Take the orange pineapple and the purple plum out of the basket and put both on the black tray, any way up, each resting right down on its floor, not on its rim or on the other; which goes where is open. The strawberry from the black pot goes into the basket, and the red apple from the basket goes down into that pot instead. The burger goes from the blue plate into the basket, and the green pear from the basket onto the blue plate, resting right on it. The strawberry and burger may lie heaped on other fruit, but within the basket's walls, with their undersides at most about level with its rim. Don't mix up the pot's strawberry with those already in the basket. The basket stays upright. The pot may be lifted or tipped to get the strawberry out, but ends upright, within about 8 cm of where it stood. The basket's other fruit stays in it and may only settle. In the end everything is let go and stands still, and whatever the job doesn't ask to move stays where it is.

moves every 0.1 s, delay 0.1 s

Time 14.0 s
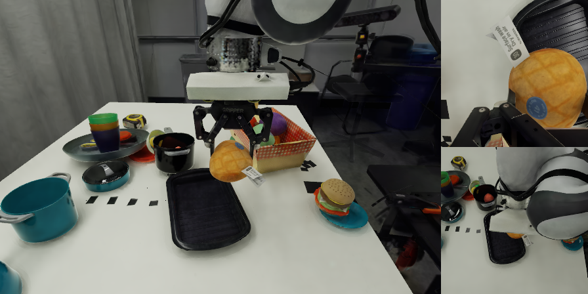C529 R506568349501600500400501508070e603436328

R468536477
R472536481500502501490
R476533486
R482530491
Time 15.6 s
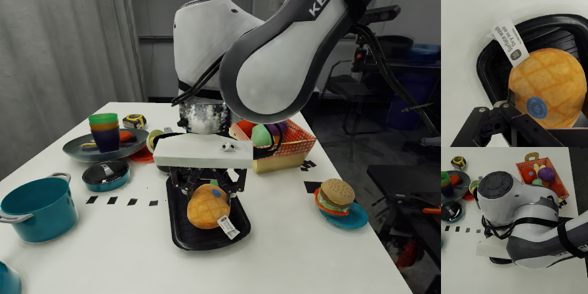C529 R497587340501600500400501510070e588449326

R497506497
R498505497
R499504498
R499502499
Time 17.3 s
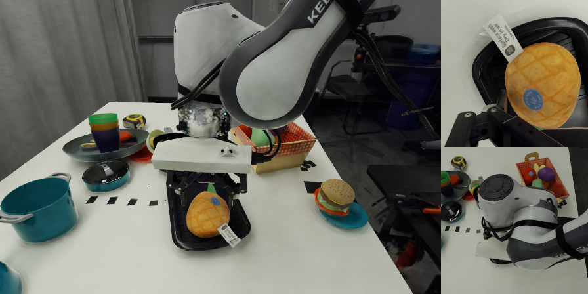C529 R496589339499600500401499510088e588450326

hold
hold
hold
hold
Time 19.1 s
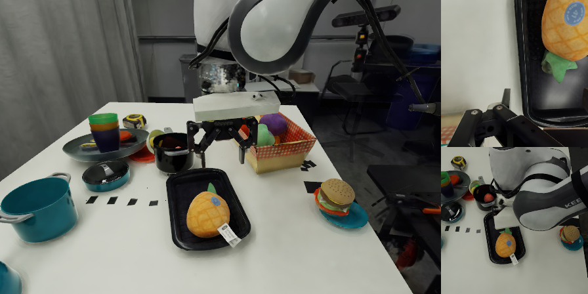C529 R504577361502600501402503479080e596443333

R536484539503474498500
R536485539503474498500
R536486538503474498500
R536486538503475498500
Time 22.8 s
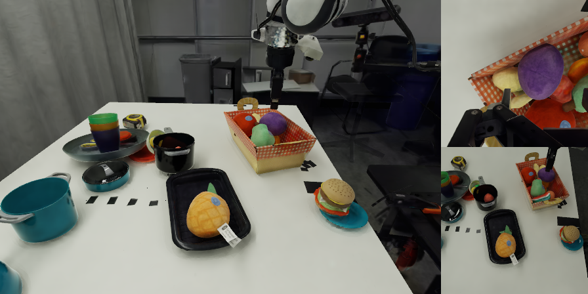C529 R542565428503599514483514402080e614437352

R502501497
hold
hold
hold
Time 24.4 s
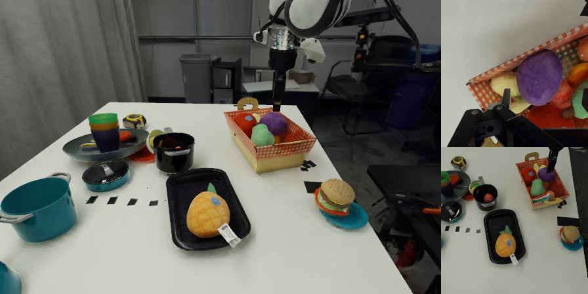C529 R544568428503599513482513402080e614437352

R490546509497502501500
R492539504497502501500
R495532499498501502500
R495520498498502502500
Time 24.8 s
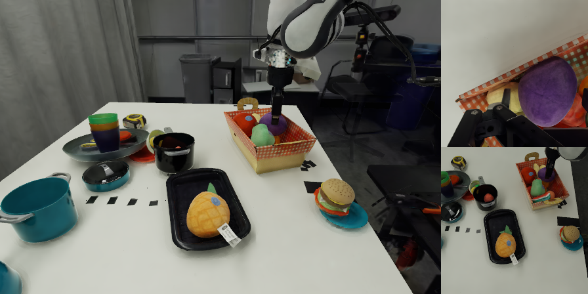C529 R545579429503599512482512402080e610442357

R495512499498502502500
R496507499498502501460
R496505499498502501460
R496505499498502501460
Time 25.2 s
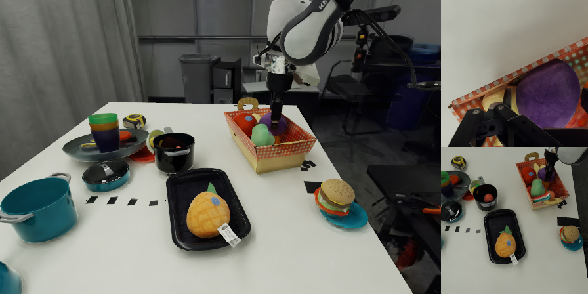C529 R544582429503599512482512402070e609444358

R496505499498502501460
R496505499498501501460
R496505500499500501460
R496504501499500500460
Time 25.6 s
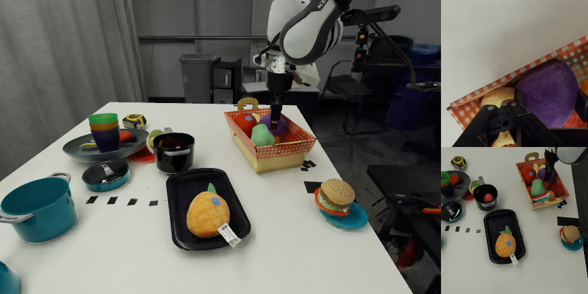C529 R544582429502599511480511403058e609444359

R497503501
R497502501
R498502500
hold
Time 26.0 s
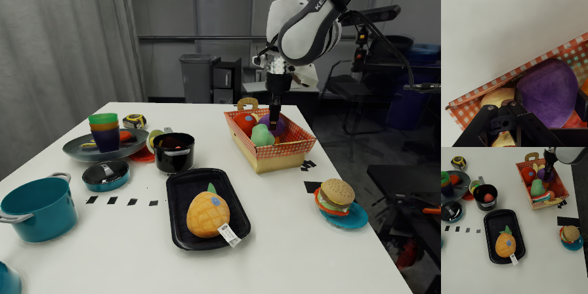C529 R543583429502599510480510403058e608445359

R502493497
R505484494
R506473493
R507461492
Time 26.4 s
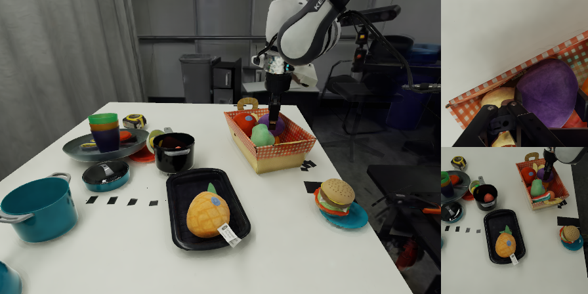C529 R543582429502599510480510403058e608444359

R504451496
R502445499
R503455499
R504469498
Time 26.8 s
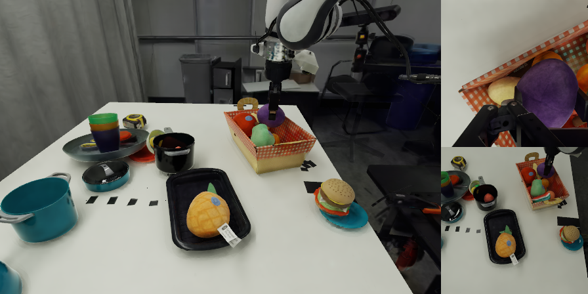C529 R542573430502599510480510402058e611441356

R506482496
R507490495
R507492495
R507492495
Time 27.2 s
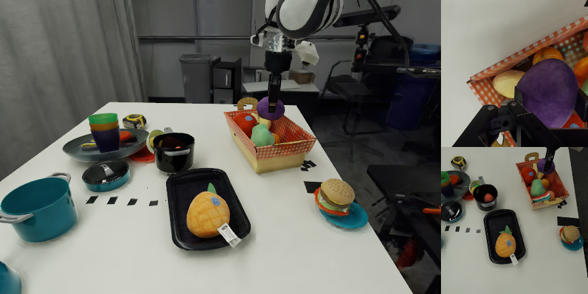C529 R542569430502599510480510402058e612439355

R507491496
R506492496
R506493496
R505496497
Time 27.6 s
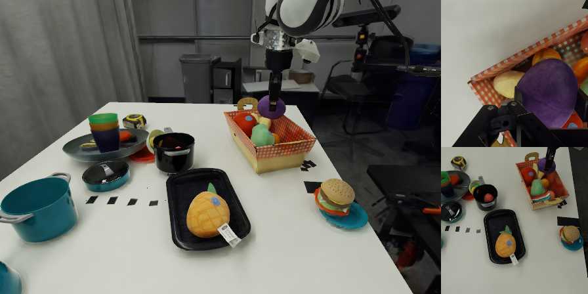C529 R542568430502600510480510402058e613439354

R504499497
R503501499
R501502501
R500502502
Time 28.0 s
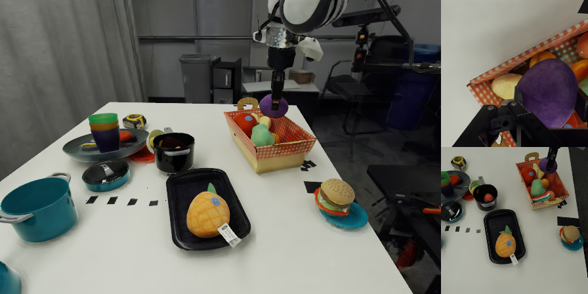C529 R544567428503600509480510402058e614438353

R499501503
R498501503
R498501503
R498501502
R498501502
R498501502
R498501502
R498501501
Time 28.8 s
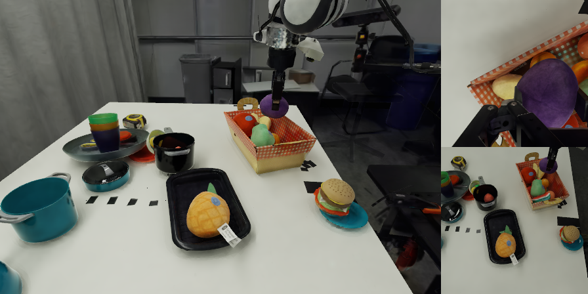C529 R544567429502600510480510403058e614437353

R499502501
R496493495
R494484488
R485476480500501500490
R479470474499503500490
R475468468498505500490
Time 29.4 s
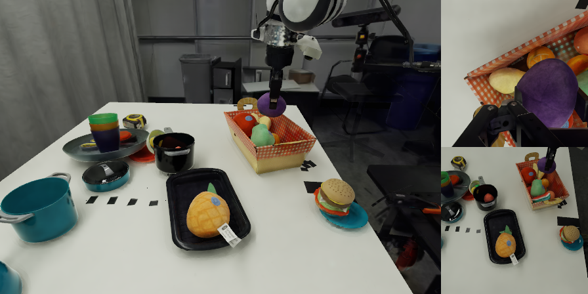C529 R541564426501599510481510402058e614437352

R472469466498505500490
R470473465497506500490
R469477465497506499490
R469481464497506499490
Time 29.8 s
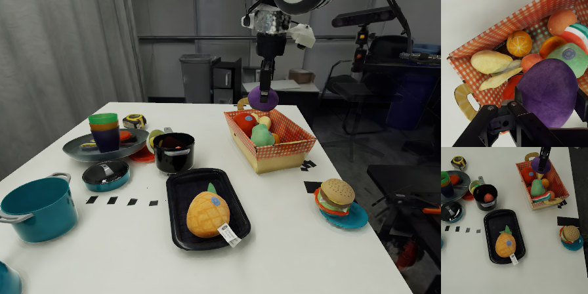C529 R532557417501599510478510403058e614434347

R468483465497506499490
R468485464497506500490
R467486465497506500490
R467489464496507499490
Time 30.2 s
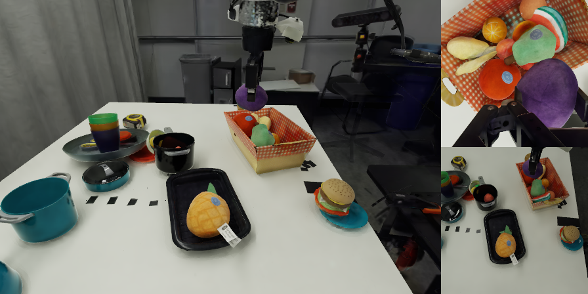C529 R522553407501600509475509404058e612434344

R467491464496507499490
R465495465496506499490
R463499466497506499490
R463505466497506499490
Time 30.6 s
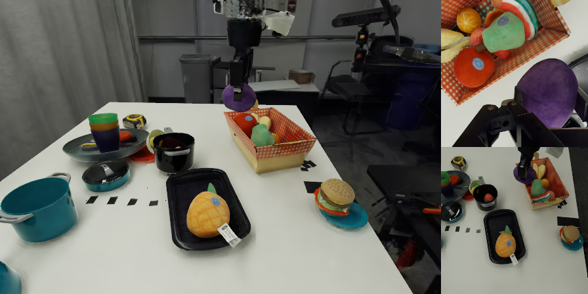C529 R513549395500600507472507404058e610435341

R462509467497507499490
R462513467496507499490
R463516468496506499490
R463520470496506499490
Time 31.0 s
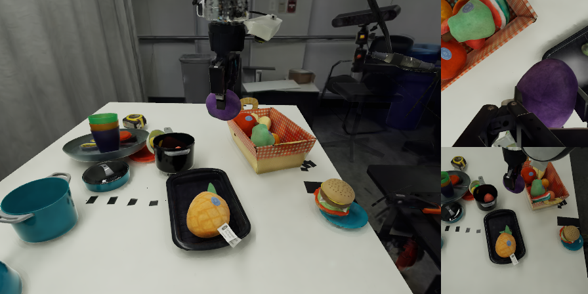C529 R503551385500600506468505405058e605437340

R464524471497506499490
R465529473497507499490
R466533475497507499490
R468538479497507499490
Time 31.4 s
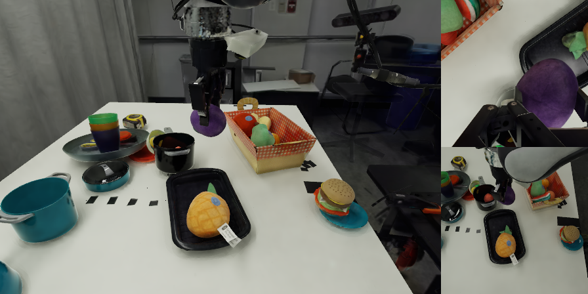C529 R495558375500600504465504407058e599442340

R470542483497506500490
R473545487497506501490
R476547490497506501490
R481546492497506501490
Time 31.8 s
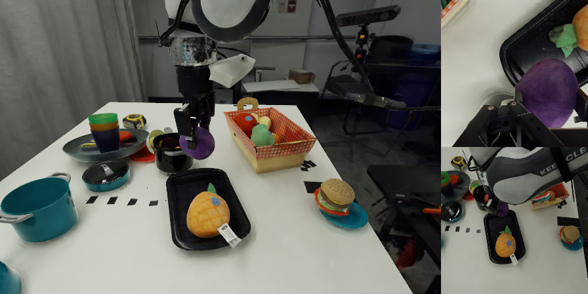C529 R489570370501600502462503408058e591449340

R484541494497506501490
R486535496498505501490
R488528497498504501490
R489522498498504500490
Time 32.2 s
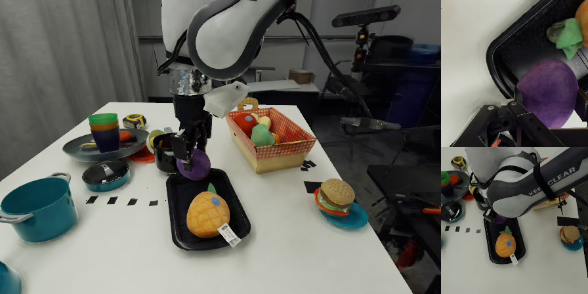C529 R487582368500600501459501409058e586456341

R491518499499504500490
R491515499499504500490
R491512499499503501490
R493511499499503501490
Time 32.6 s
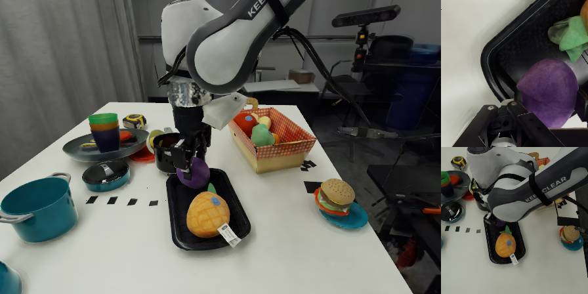C529 R487587368501600501459501409058e584459342

R494511499499503501490
R496511499499503500490
R497511499499503500490
R496509499499503500490
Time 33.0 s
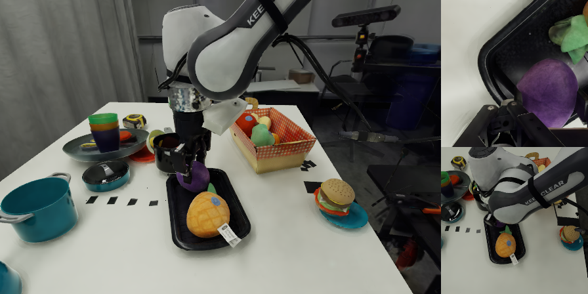C529 R486590368500600500459501409058e584460342

R496506499499503500490
R495504499
R495503500
R495503500
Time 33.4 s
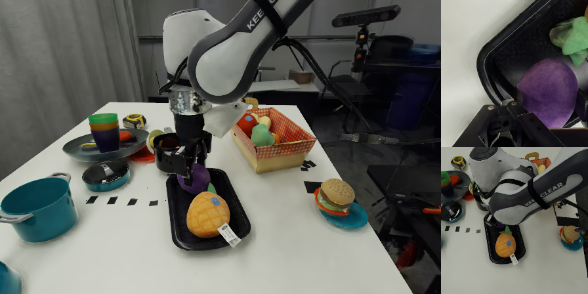C529 R487591368501600500459501409058e583461342

R495503500
R495503500
R496502500
R497502499
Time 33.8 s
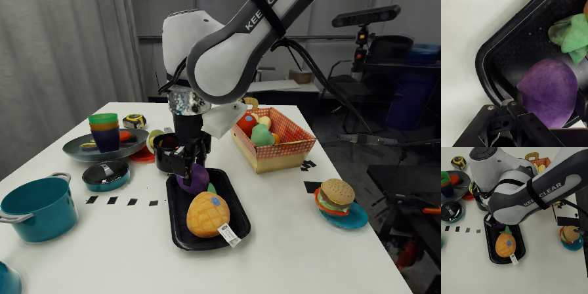C529 R486591368500600500457500410058e583462343

hold
hold
R501499499
R501498499
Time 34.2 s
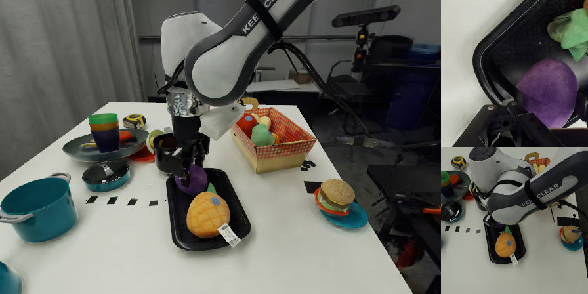C529 R485592368500600500456500410058e582463343

R502498499
R502498499
R502499499
R501499499
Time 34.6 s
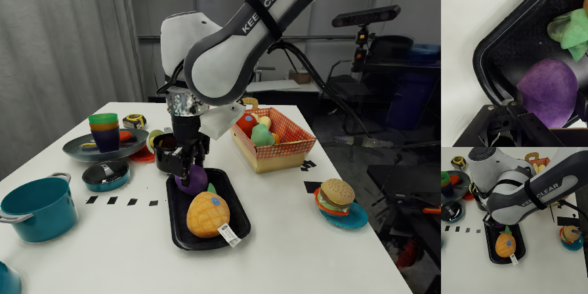C529 R485592368500600500456500410058e582463343

R501499499
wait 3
R501499500500500500523
R501499500500500500523
R501499500500500500523
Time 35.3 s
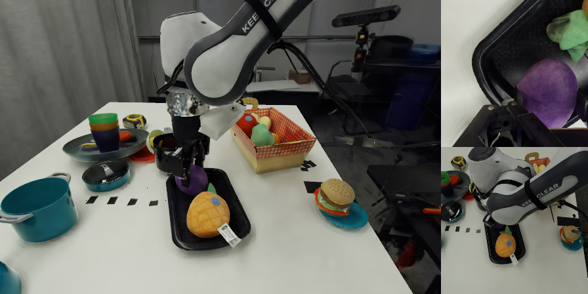C529 R485592368500600500456500410062e582463343

R501499500500500500515
hold
hold
hold
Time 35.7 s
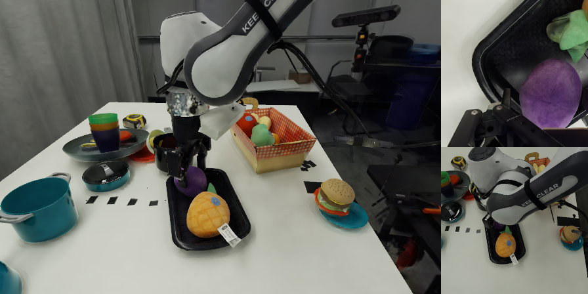C529 R485592368500600500456500410080e582463343

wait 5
R504489499
R507478498
R516472497
R526469494500501500500
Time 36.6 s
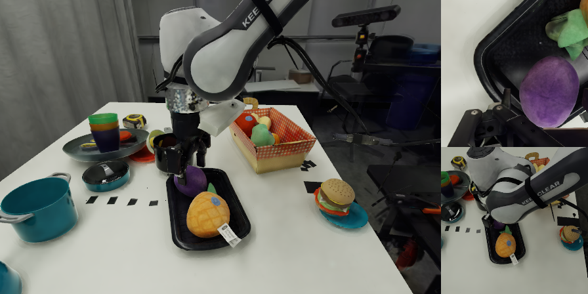C529 R485589368500600500456500410080e584461342

R538475492500503500508
R546481492500505500508
R550487492500507500507
R551491493500507501500
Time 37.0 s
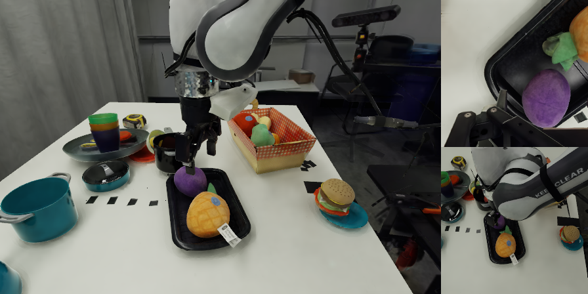C529 R493581366501600499454500411088e589452340

R552493493501507502500
R552494493501507502500
R553494493501508502500
R553493493501508502500
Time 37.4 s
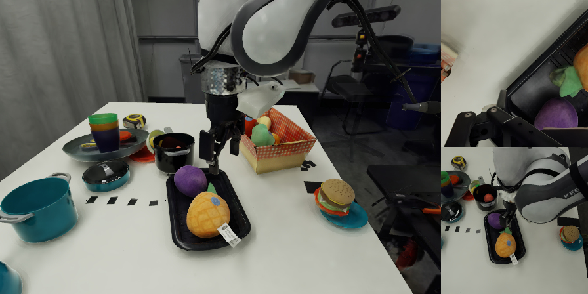C529 R506580363502600499448500415088e597444338

R552493493501508502500
R552492493501507502500
R551493493501507503500
R551493493501507503500
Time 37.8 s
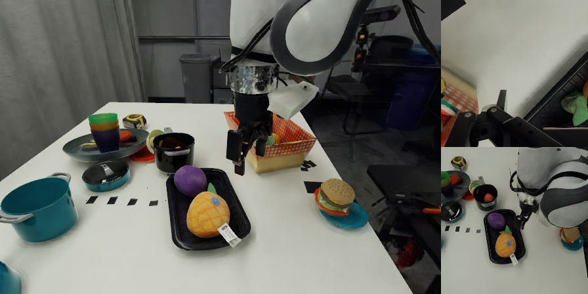C529 R520578360503600499442501419088e605437336

R551493493501507503500
R551492493501507503500
R550492493501507503500
R550492494502507503500
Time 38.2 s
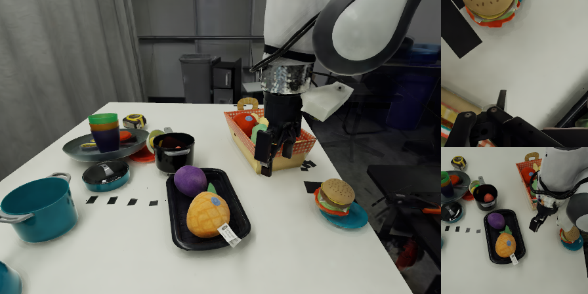C529 R534578358502600498436500423088e613431333

R550492494502508503500
R549492494502508503500
R535493496501505503500
R532493496501505503500
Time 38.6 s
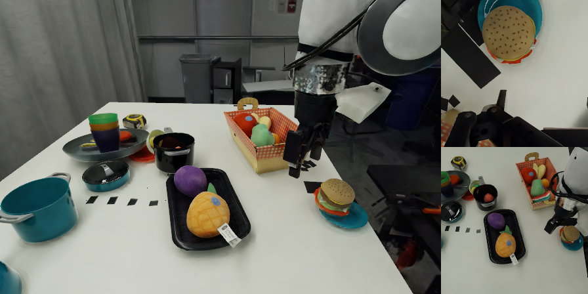C529 R548577355503600499431501428088e621427330

R528494497501504503500
R527495498502504503500
R520495500502503503500
R518495500502503503500
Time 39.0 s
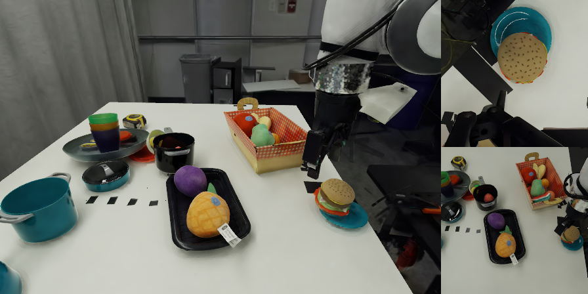C529 R556576353503600498428501430088e627425328

R515494501502502503500
R514495502502501503500
R513495502502501504500
R512495502502501504500
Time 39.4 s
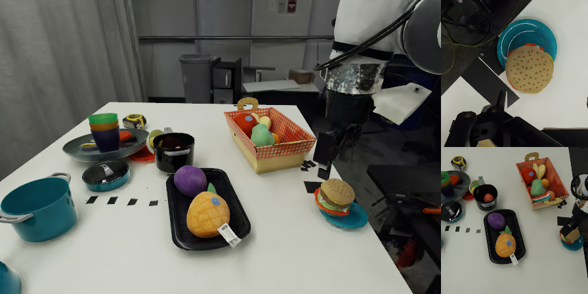C529 R561576352503600499427501432088e631424326

R511495502501501503500
R511495502501501503500
R509495502501501503500
R506495503501500503500
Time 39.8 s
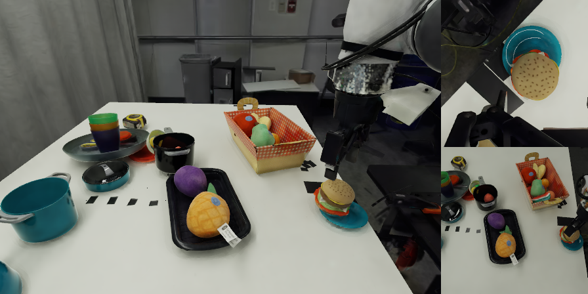C529 R564576352503600499426501433088e633423326

R503495503501500503500
R501495503502500503500
R501496503501500503500
R501496503501500503500
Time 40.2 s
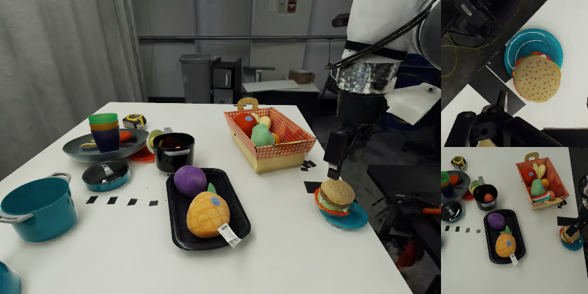C529 R565576352503600499426501433088e634423325

R501496503501500503500
R501497502
R501498501
hold
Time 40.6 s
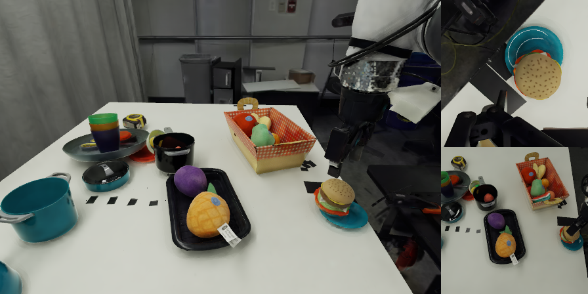C529 R565575352500600500426500433088e636423325

hold
hold
R499501501
R499501501
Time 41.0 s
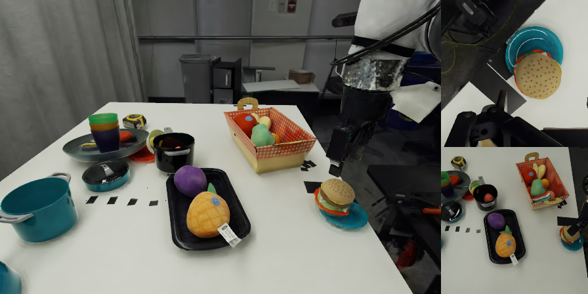C529 R566574352500600500426500433088e637422324

R499501501
R499501501
R498501500
R498501500
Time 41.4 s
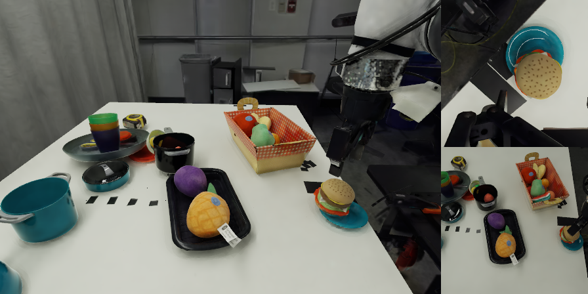C529 R566574352500600500426500433088e637422325

R495510501
R491519502
R490532502
R491544502
R493548501
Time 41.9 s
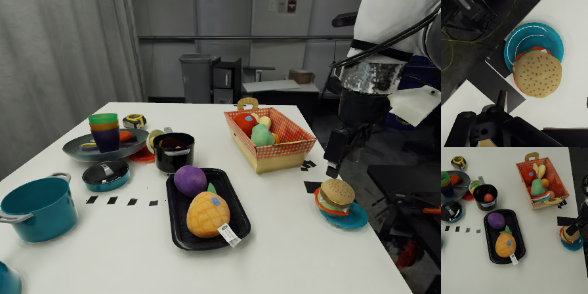C529 R565577353498600500426499433088e633423326

R493549500
R496542499
R500535497
R499524497
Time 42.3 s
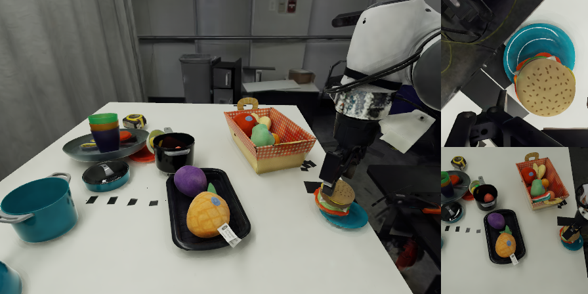C529 R565588353499600500426499433088e621427331

R498515497
R495508497500500499460
R494506498500500499460
R494505498500500499460
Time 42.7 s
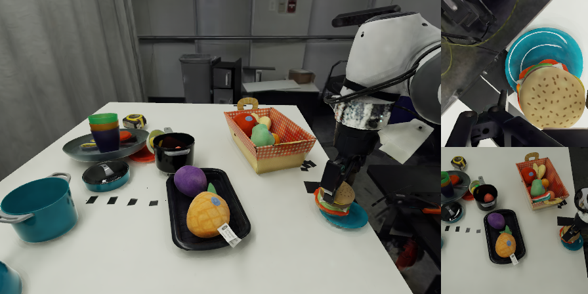C529 R566592353499600500426500433078e617429332

R495506498500500499460
R497506497500500499460
R498507497500500499460
R498506497500500499460
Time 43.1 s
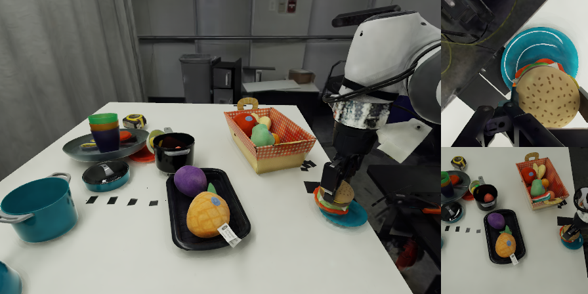C529 R565591353499600500426499433064e617429332

R498506497
R499506497
R500506498
R501506498
